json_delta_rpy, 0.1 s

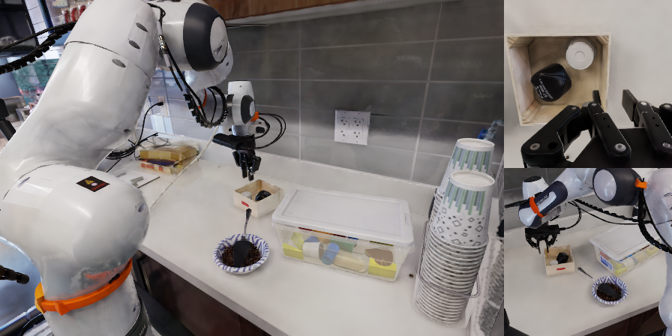R 626 283 96, -2 -1 -100, 13 99 -2, 32. Camera -51 -382 540, 67 63 -40, 66 -75 -7

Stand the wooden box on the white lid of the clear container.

{"arm": {"position": {"x": -0.1, "y": -0.1, "z": -6.2}, "grip": 0.37}}
